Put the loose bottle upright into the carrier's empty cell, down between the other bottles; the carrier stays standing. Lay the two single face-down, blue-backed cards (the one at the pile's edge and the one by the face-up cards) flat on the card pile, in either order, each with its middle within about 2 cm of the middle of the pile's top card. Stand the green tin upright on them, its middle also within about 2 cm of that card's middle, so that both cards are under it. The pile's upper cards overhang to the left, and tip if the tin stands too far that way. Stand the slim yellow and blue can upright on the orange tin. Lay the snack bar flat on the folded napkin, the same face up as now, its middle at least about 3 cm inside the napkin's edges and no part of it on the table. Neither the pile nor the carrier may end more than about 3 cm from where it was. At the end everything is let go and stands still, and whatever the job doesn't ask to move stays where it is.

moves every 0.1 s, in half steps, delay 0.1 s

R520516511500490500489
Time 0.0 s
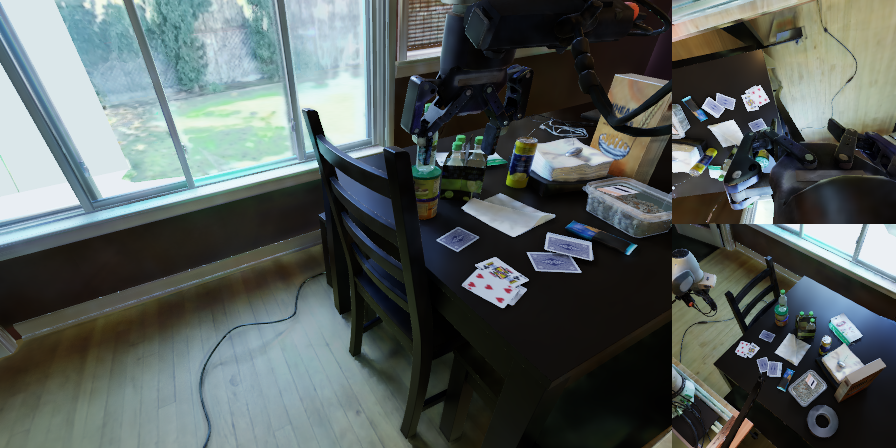C533 R536545354497600508403499477088e606451254

R537532520499480498489
R558548533499472498492
R569558543499466498500
R571558544499464498500
R572558546499464498500
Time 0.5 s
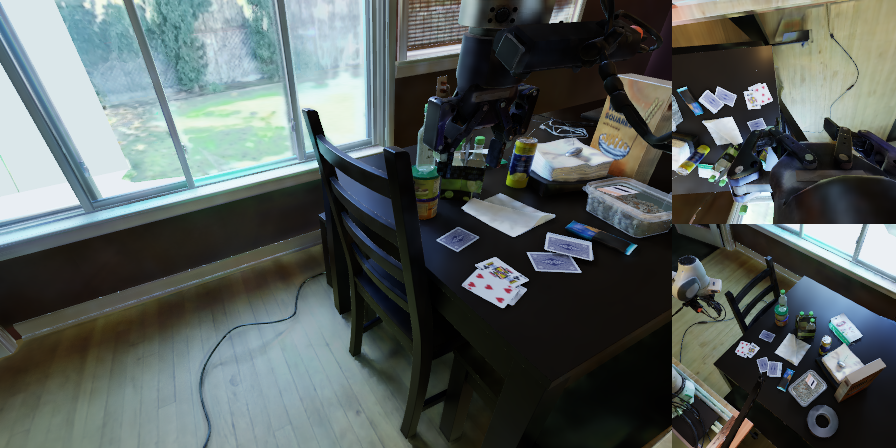C533 R543552358496600506406499465078e607451257

R572558546501462496500
R569556545501464496500
R572556546501462496500
R572558546501462498500
R572556546501462498500
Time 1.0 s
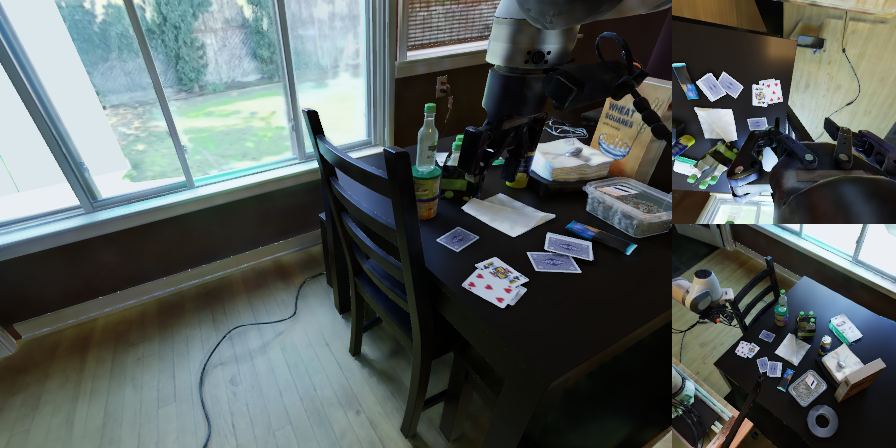C533 R555563364496600504416499445078e606450263

R574558545501462498500
R574558547501462496500
R574556545501464496500
R574558547501462496500
R574558547501462496500
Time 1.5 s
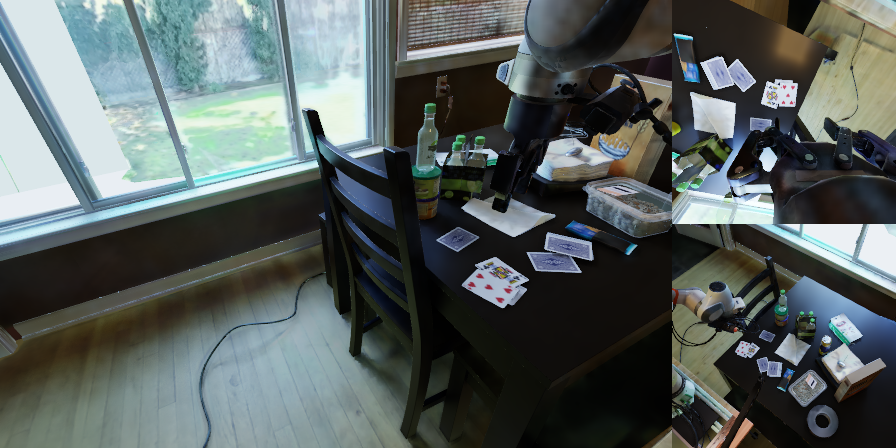C533 R568573371496600503430499428078e605449272

R572556548501462496500
R575556549501462496500
R574556554501462496500
R572554554501464496500
R572556556501464496500
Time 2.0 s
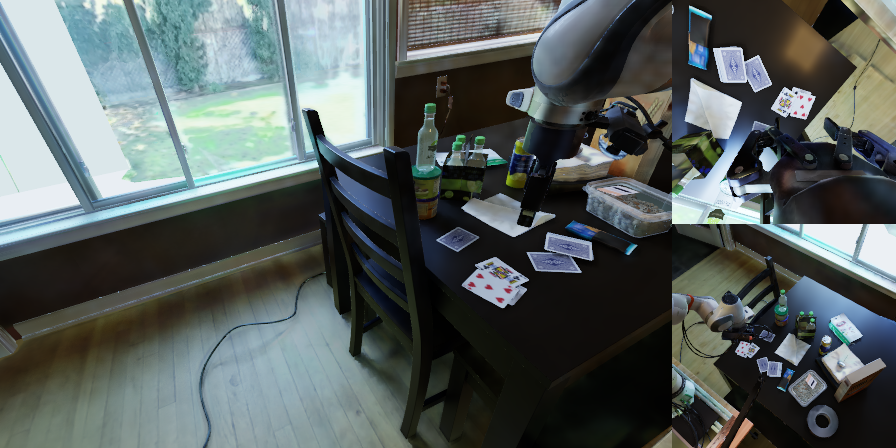C533 R581584377497600502448500415078e602450283

R571558557499462496500
R568556555499464498500
R566560556499466498500
R566566556499466498500
R566568554499468498500
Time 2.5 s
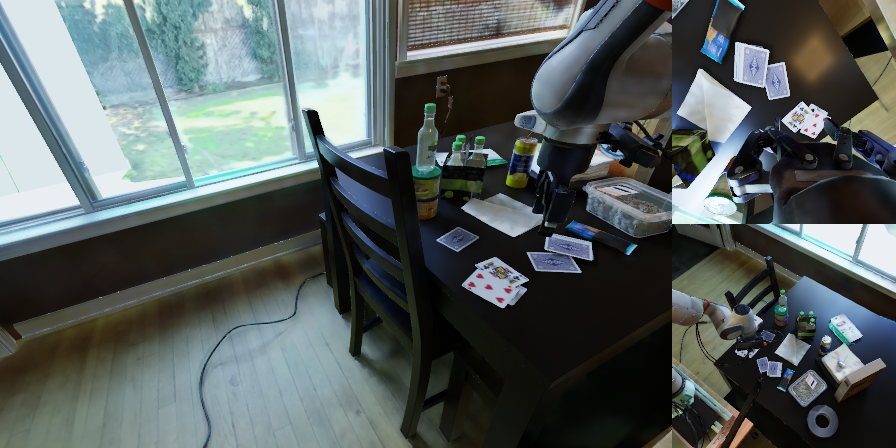C533 R593594384499600500468500405078e599452296

R554578549500472500500
R541582542500480500500
R529578535500484500500
R519570530502488499500
R510546526502490501500
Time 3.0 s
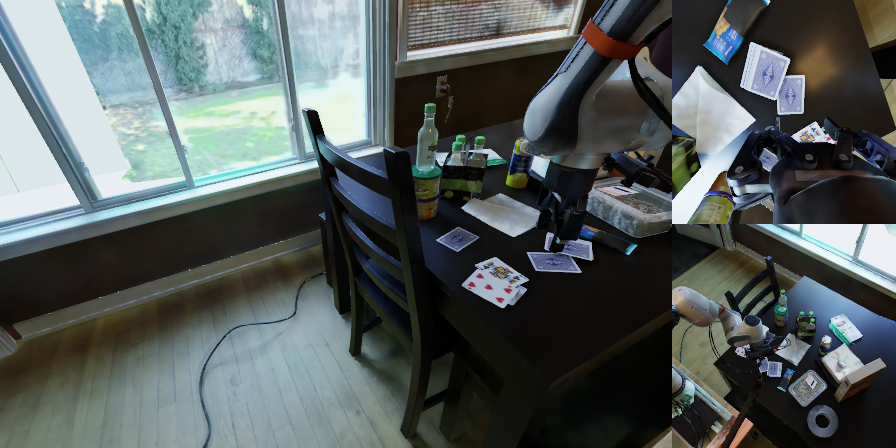C533 R602608389500600499482499402078e595458310

R505536524502494501500
R502528520
R501526518
R501524516
R501522516
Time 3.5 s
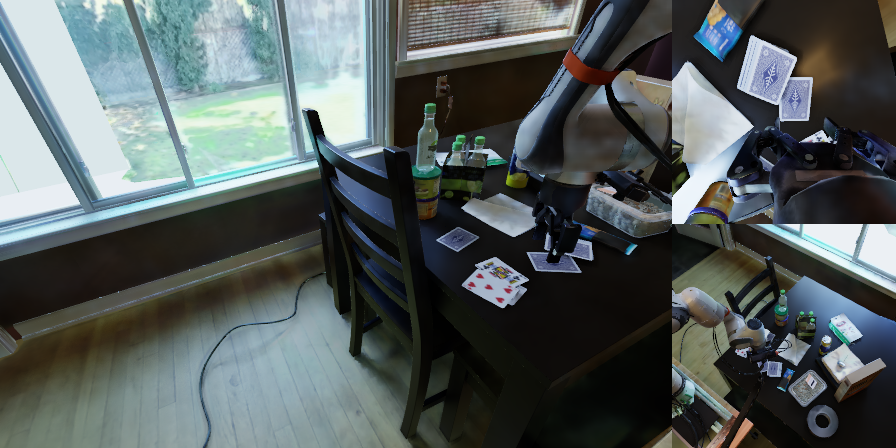C533 R603615390501600499484499401078e593462317

R501522516
R501520516
R501520516
R503516516
R501510516
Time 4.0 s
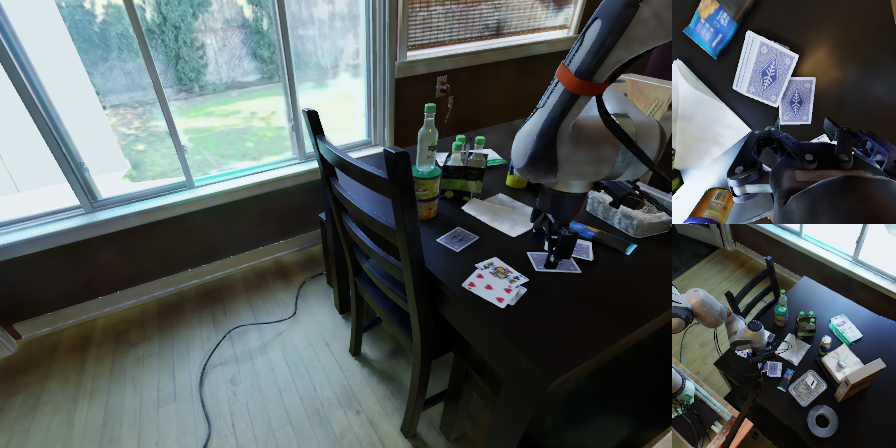C533 R603619390501600499484499401078e593464320

R501504516
R501500516
R501500516
R500500515
R501500512
